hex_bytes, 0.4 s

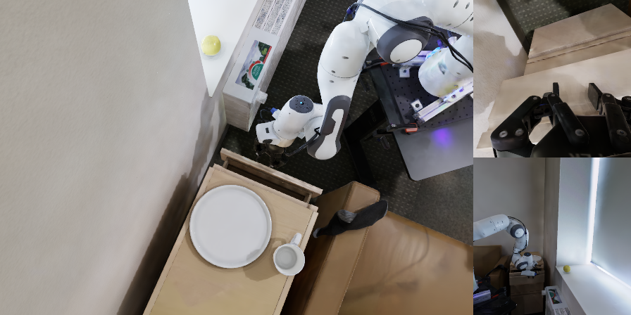R 100 1371 253, -27 90 -34, 75 -2 -66, 46. Camera 1451, 0 98 19, 100 0 0

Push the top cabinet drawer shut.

6978918AE7F77F77F37B0
